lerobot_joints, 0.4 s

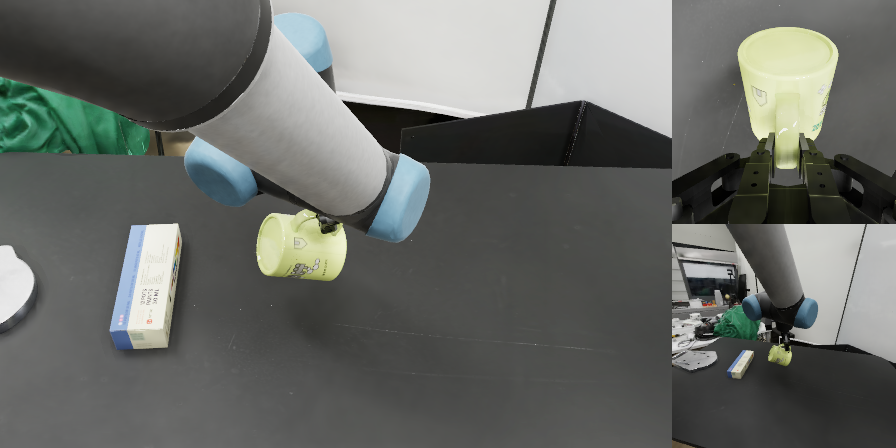R joints -208 -60 112 -154 -90 -134, 595 -161 175, 18 -10 -98, 95 28 14, 16. Camera -76 -201 821, 71 3 -70, 4 -100 0
{"j1.pos": -207.6, "j2.pos": -60.5, "j3.pos": 112.0, "j4.pos": -153.5, "j5.pos": -90.3, "j6.pos": -133.7, "grip.pos": 19}

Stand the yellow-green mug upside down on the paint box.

{"j1.pos": -213.2, "j2.pos": -63.6, "j3.pos": 106.2, "j4.pos": -135.4, "j5.pos": -76.8, "j6.pos": -130.0, "grip.pos": 0}
